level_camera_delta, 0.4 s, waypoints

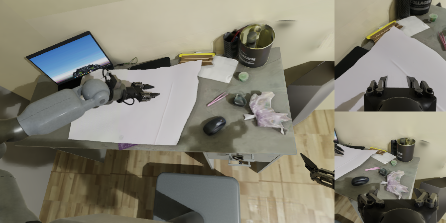R 248 616 120, -26 58 77, 95 1 32, 89. L -265 783 455, 56 74 38, 56 0 -83, 49. Camera 850, -24 89 39, 97 26 0

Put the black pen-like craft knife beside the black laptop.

L352502532495497506501
